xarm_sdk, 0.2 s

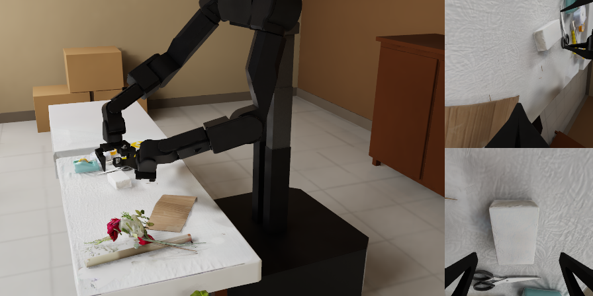R 540 -247 76, 1 0 -100, 99 13 1, 95. L 503 9 131, -3 -69 -73, -26 -70 67, 0. Base. Camera 883 1530 795, -38 -86 -34, -91 41 0
right.set_servo_cartesian([539.7, -246.7, 76.0, 179.3, 0.0, 97.3])
right.set_gripper_position(806)
left.set_servo_cartesian([502.8, 8.5, 131.3, 137.3, -9.0, -12.1])
left.set_gripper_position(0)
base.move(0.0, 0.0, 0.0)

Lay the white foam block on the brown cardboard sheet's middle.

right.set_servo_cartesian([535.4, -243.5, 56.7, 179.5, -0.4, 97.3])
right.set_gripper_position(811)
left.set_servo_cartesian([502.8, 8.6, 131.2, 137.4, -9.0, -12.1])
